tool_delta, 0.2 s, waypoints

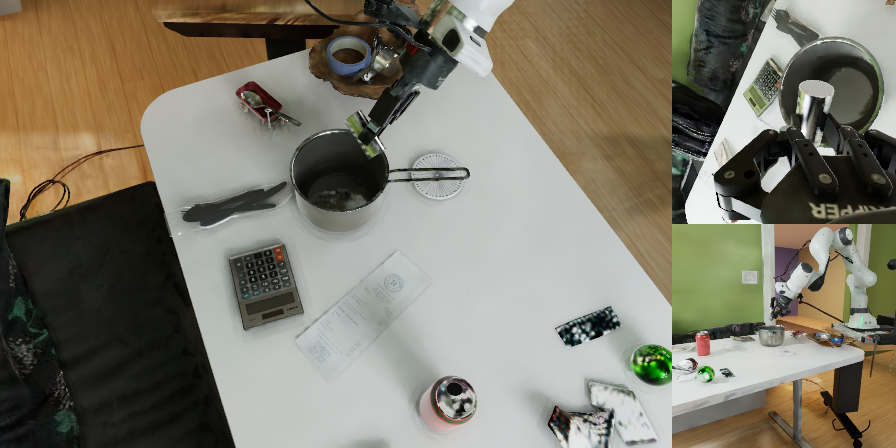R 59 632 490, -56 73 -38, 37 64 67, 32. Camera 823, 1 89 46, 100 -1 0

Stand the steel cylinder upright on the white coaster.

R490509479506512472468
